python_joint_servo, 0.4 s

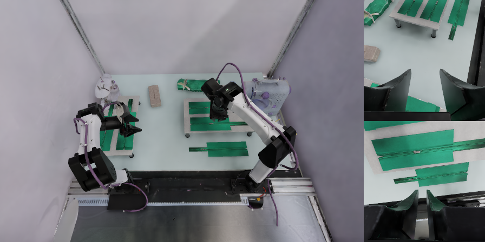R joints 36 96 99 -79 16 41, 272 -131 215, 36 -8 -93, -11 -99 5, 16. L joints 20 77 63 -77 69 91, 247 246 212, 33 -88 -35, -94 -35 1, 54. Camera -183 19 958, 51 2 -86, 0 -100 -2
right.servo_j([0.634, 1.670, 1.721, -1.371, 0.283, 0.713])
right.gripper.move(0.016)
left.servo_j([0.357, 1.350, 1.100, -1.352, 1.203, 1.590])
left.gripper.move(0.054)

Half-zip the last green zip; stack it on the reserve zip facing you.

right.servo_j([0.643, 1.671, 1.679, -1.312, 0.103, 0.344])
